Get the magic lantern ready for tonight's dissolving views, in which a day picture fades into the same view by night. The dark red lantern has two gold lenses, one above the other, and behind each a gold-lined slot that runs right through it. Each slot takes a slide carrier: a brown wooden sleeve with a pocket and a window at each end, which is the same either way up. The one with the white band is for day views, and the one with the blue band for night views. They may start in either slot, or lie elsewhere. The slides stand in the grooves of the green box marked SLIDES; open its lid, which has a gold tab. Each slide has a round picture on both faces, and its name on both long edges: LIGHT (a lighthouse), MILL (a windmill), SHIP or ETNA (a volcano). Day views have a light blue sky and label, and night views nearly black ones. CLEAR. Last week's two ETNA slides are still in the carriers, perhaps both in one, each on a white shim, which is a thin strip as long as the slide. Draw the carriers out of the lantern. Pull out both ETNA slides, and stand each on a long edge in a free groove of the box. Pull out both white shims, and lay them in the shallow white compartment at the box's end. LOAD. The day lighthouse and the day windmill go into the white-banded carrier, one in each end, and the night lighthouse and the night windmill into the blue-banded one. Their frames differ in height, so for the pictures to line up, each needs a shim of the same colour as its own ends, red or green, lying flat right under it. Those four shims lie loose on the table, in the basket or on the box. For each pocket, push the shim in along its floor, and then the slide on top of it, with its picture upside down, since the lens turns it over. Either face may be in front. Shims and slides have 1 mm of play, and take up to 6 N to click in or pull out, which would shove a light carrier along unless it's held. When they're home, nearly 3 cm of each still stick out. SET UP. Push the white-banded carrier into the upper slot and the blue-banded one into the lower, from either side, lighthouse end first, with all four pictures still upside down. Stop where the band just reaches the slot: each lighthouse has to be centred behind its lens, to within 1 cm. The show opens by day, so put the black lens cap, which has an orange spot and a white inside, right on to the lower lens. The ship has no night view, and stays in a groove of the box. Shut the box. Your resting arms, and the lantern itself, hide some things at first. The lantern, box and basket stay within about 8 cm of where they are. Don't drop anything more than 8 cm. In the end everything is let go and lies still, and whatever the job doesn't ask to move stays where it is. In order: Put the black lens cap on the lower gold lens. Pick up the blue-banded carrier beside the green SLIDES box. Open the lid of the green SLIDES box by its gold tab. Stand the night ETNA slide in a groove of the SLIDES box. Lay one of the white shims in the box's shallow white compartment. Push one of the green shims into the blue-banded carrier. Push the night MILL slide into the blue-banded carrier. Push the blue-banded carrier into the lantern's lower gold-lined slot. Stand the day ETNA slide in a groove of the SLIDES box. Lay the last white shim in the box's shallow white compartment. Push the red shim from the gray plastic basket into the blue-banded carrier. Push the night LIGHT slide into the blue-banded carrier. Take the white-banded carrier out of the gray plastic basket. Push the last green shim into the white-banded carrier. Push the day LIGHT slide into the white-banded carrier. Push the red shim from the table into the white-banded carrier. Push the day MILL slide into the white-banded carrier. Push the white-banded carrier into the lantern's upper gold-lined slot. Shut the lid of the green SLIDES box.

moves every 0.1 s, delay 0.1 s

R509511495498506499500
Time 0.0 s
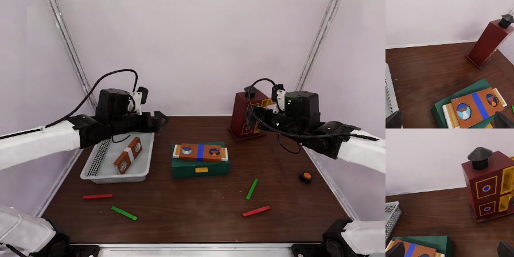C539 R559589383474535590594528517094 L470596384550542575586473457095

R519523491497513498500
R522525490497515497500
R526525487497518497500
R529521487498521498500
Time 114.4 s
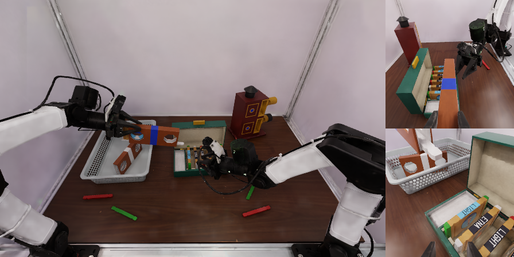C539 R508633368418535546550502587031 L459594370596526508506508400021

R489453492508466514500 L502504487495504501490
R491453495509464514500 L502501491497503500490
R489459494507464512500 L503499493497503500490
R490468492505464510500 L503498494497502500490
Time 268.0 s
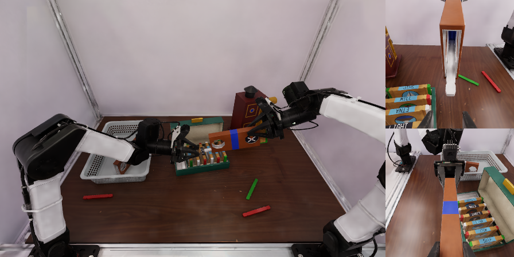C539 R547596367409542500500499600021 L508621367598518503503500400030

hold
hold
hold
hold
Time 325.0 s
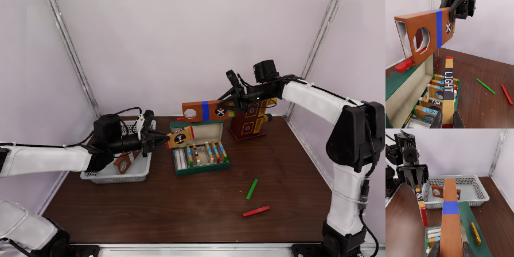C539 R527585392405531501500497600021 L481605372593513535536494407012

R533515468500497495490 L502488499512528495490
R533518469500497495490 L502490502511527495490
R531521470498497495490 L502489505511524495490
R529519473497498496490 L508490501510520496490
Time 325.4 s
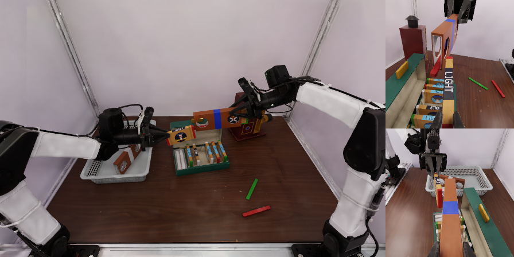C539 R537590384407536501499496600021 L481606377598509519519495402012

R525516477497499497490 L513490494510517496490
R521515478496499497490 L516489491510513497490
R517512481495499498490 L516488492509511497490
R513509484496499499490 L515489491508510497490
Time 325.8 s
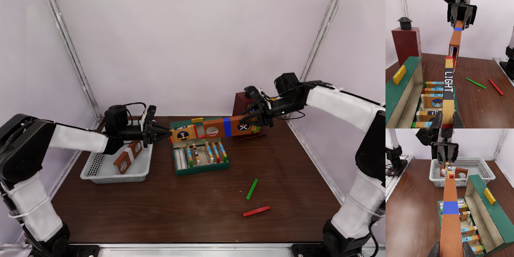C539 R544593379408540502500495600021 L484607379599508512513496401012

R510508488495499500490 L512489491508509497490
R506506490495499500490 L510492491507508497490
R503503492496498500490 L509493491506508498490
R502502493496498501490 L510494491506508498490
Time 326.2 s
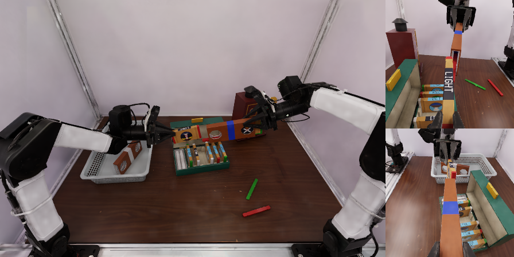C539 R546595378409540502500495600021 L487608379599507510510497401012

R502502493495499501490 L511495491505508498490
R501502494495499501490 L511496491505507498490
R501501495495499501490 L509494492505507498490
R500501496496499501490 L506491493506506498490
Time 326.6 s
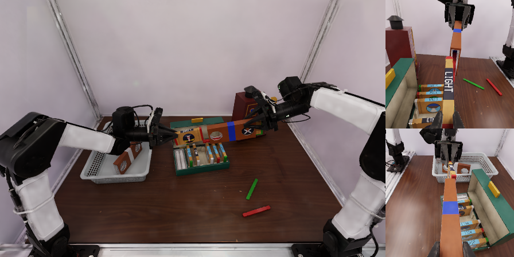C539 R547596377409541501500497600021 L489610378599508508508496400012

R500500497497499501490 L504489493506506497490
L503488493506506497490
R499498500 L503489493506506497490
R498498501 L503490493505506498490
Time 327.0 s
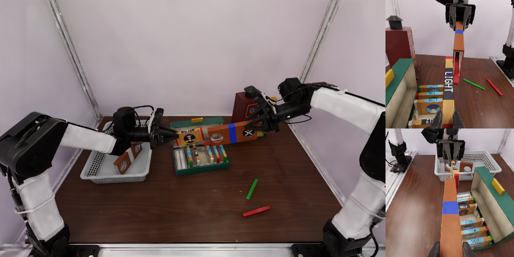C539 R547596376409542500499499600021 L489609378599507508508498400012

R498498502 L503491493505506498490
R498498502 L502494493504505499490
R498498502 L501497494502504499490
R499498502 L500500496
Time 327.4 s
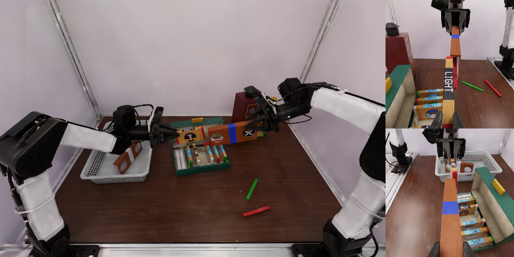C539 R547596375409541499499500600021 L490607377600505504504501400012

R499499502 L500500498
R499499502
hold
hold
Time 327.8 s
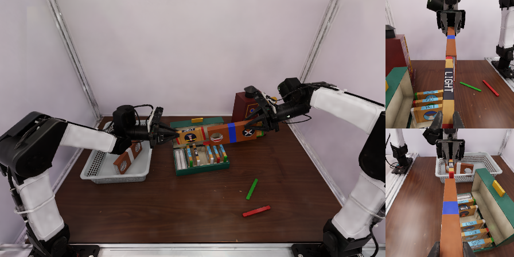C539 R547595376408540499499499600021 L490607376600504503503502400012

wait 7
R499498501 L503501501
R499495502 L506500501
R498493503 L508499501
R499496502 L506498502
L503497503
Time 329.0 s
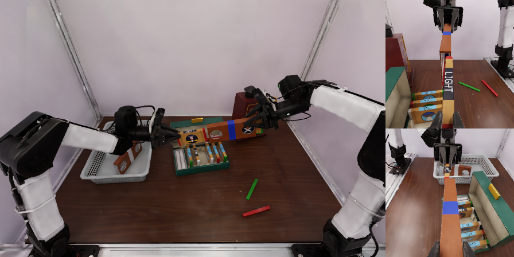C539 R546593378408540501499496600021 L492607375600505502502502400012

R501502497497500499490 L501497504
R501502497496500499490 L500497504
R500499497497500499490 L500497503
R499497497 L500497503
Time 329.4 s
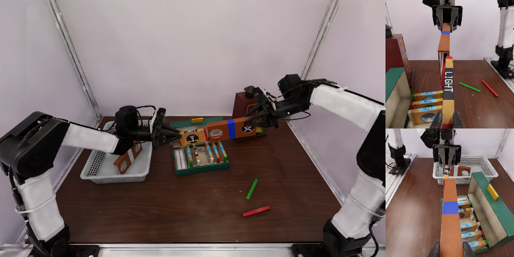C539 R546593378408540500499497600021 L492607375600505502502502400012

R500497497 L500498503
R500498497 L500499503
R500500496 L500500502
R500502496 L499501502
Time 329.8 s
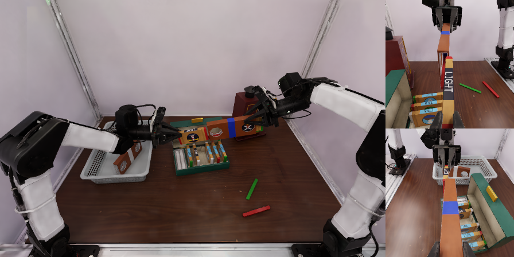C539 R546592378408540500499496600021 L492606376600504502502503400012

R500502496 L499502502
R500502496 L499502502
R500502496
R500501496
R500501497
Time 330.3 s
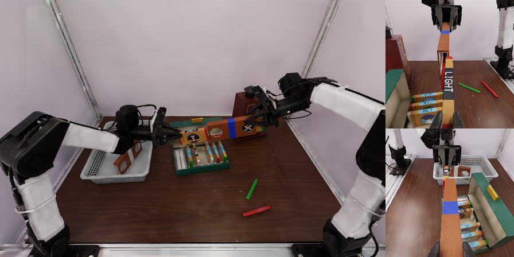C539 R546592378408540500499498600021 L493607375600505501501502400012

R499501498
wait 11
R500502497
R501503495
R501503495
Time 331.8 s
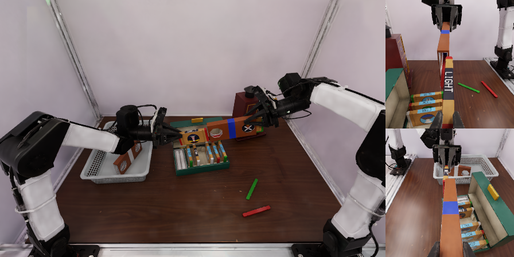C539 R546592378409540500499498600021 L493607375600505501501501400012

R501503495
R501500496 L500498500
R501500496 L500497500
R501498498 L500498497
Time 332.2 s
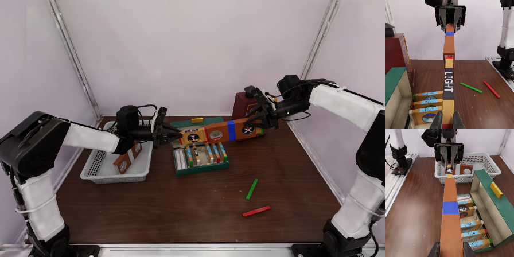C539 R546594376409541498498502600021 L493607377600505505505501400012

R503496501503501501490 L500498494501503499490
R503496502504501501490 L500497493501504499490
R502495503504501501490 L500498493501504499490
R502496504503501501490 L500499494500503500490
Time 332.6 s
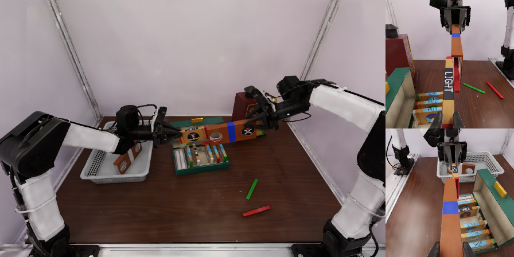C539 R546593375409541498498501600021 L493607377600505505505502400012

R502499505 L500500494500503500490
R501500504 L500500496
R500500502 L500500496
L500500498
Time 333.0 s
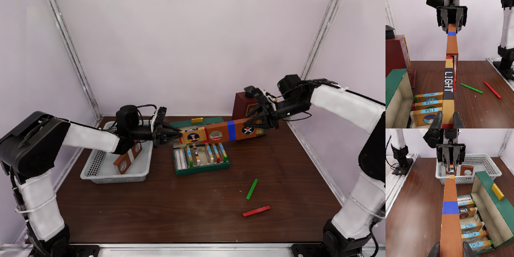C539 R546593376409541499498499600021 L493607376600504503503502400012

hold
hold
hold
hold
R500500501
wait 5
L502500500
L503500500
L505499500
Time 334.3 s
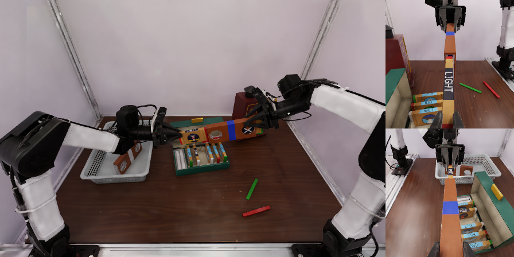C539 R546593376409541499499499600021 L493607376600505503503502400012

L507499500
L508498501
L508497502
L508497501
L507497502
L507496502
R500498500 L506496502
R500498500 L506496502
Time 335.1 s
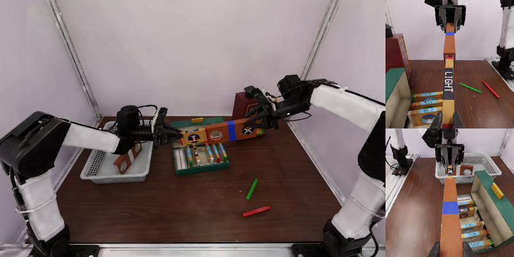C539 R546593376409541499499500600021 L494607376600505503503501400012

L505497502
L503498502
L501500502
L500501502
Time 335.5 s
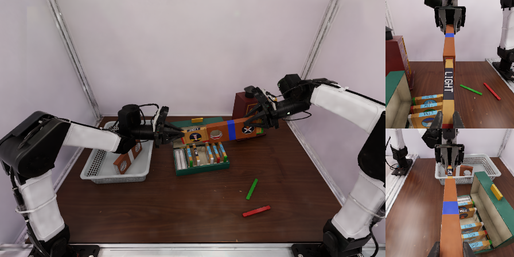C539 R546593376408540499499499600021 L495606376600505503503502400012

L500501502
L500501502
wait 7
R499498500500500498490
R499496500
R499496501
R500497501
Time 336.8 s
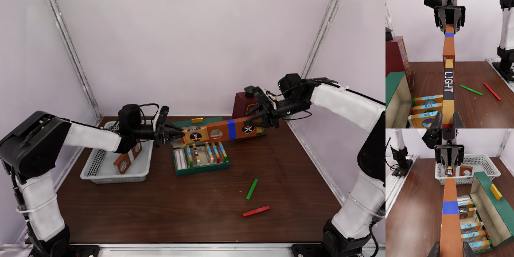C539 R546592376409540499499499600021 L495605376600504503502503400012

L500503499
L500503500
L500503499
L500503500
L500503500
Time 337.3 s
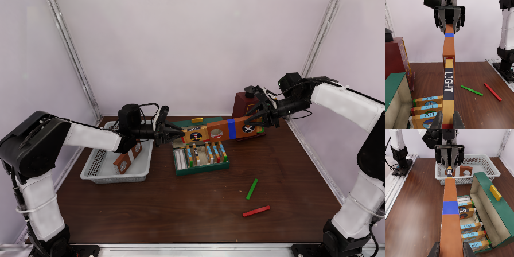C539 R546591377409541499499499600021 L495605376600504503502503400012

L499503500
L499503500
L500503499
L500503499
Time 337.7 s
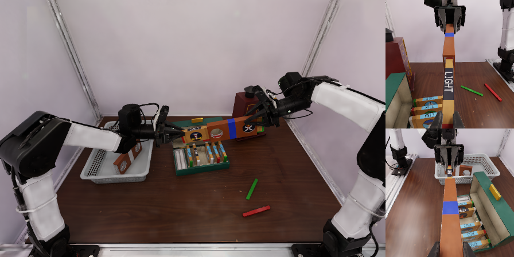C539 R546591377409541500499499600021 L495605376600504503503503400012

L500503499
L499503499
L500502499
L500501498
L500501498
L499501499
hold
hold
L500501498
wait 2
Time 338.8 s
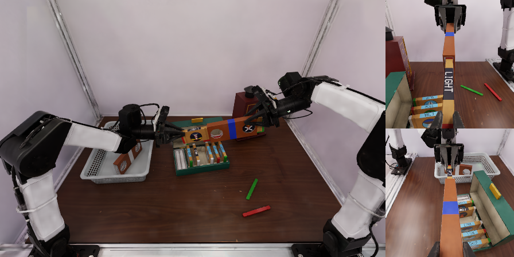C539 R546592377409542500499500600021 L495606376600505503503502400012

L502500499
L505500500499500501490
L508499501498500502490
L508499502
L510497501
R499497499 L511494501501501501490
R499497499 L513493501
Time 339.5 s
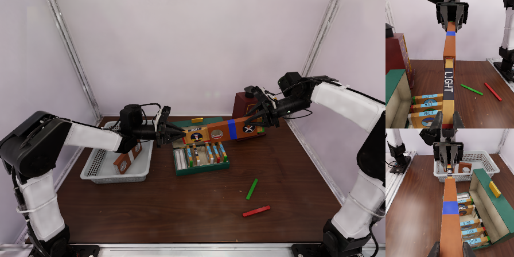C539 R546592377410544500500499600021 L496606377600506504504500400012

R499497499 L515492501
R499497499 L515493501
R499497499 L514493501
R499497499 L514494501
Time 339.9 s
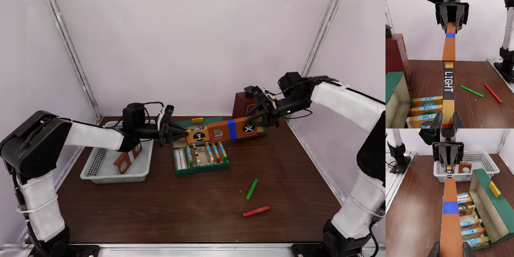C539 R546592377410543500500499600021 L499605376600507504504500400012

R499498499 L514494501
R499498499 L515494502
R499498499 L515495502
L515495502
